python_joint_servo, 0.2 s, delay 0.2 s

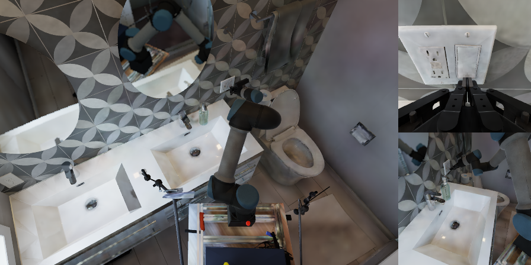R joints -200 -46 96 -184 -50 -33, 807 13 127, 73 42 -54, 50 -86 1, 1. Camera -411 242 1472, 53 0 -85, 1 -100 0
arm.servo_j([-3.497, -0.805, 1.672, -3.218, -0.866, -0.585])
arm.gripper.move(0.001)

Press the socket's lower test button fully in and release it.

arm.servo_j([-3.492, -0.798, 1.663, -3.215, -0.870, -0.580])
arm.gripper.move(0.000)
